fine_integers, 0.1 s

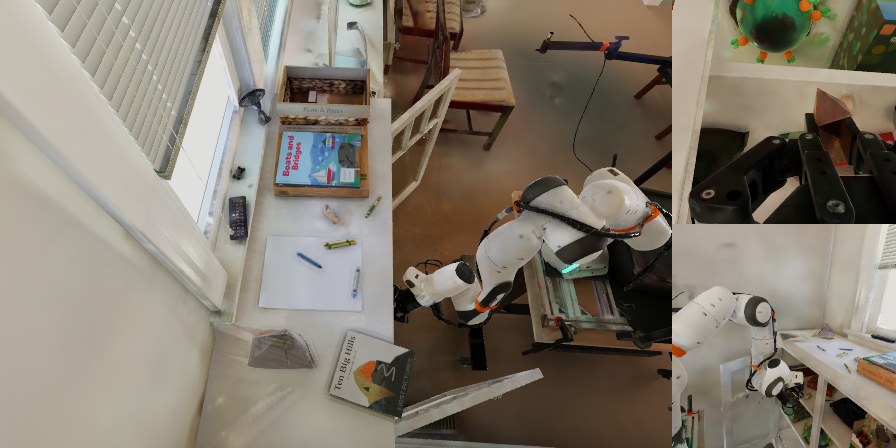R 617 247 -287, 59 18 -79, -20 98 7, 21. Camera 763 595 1024, 4 -46 -89, -100 -9 1
61705,24694,-28690,-2239,24745,1765,2084

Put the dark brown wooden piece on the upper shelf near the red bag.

70088,27039,-33165,-2724,23588,1272,0
